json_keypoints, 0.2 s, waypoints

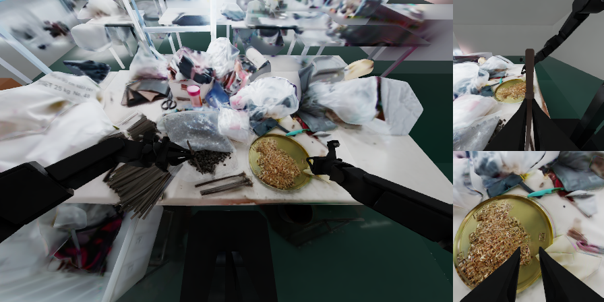R 467 -368 121, 70 6 -72, 4 -100 -4, 30. L 408 135 275, 0 -100 0, -100 0 0, 8. Base. Camera 216 24 639, 49 -1 -87, 0 -100 1
{"right": {"points": [383.7, -374.6, 206.6, 466.2, -342.8, 121.6, 468.1, -393.2, 119.6]}, "left": {"points": [408.9, 254.6, 275.3, 394.5, 134.7, 275.2, 422.2, 134.6, 275.2]}, "base": [0.0, 0.0, 0.000]}

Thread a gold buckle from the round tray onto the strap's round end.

{"right": {"points": [395.5, -383.9, 200.2, 477.3, -362.2, 111.4, 475.4, -413.0, 111.8]}, "left": {"points": [409.1, 254.6, 275.2, 398.3, 134.7, 275.2, 418.3, 134.5, 275.1]}}
